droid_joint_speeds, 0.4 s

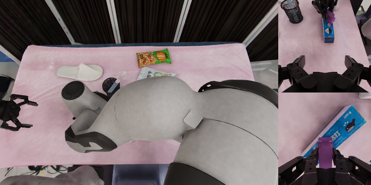R joints 22 21 36 -131 -6 149 58, 259 224 90, -11 10 -99, -66 -75 0, 28. L joints -3 -2 57 -141 -22 106 109, 267 463 173, 2 -64 -77, -100 -3 1, 85. Camera 125 -26 853, 36 5 -93, 5 -100 -3

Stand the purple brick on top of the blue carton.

[0.03, 0.07, -0.04, 0.01, -0.06, 0.05, 0.03, 0.39, 0.00, 0.00, 0.00, 0.00, 0.00, 0.00, 0.00, 0.00]
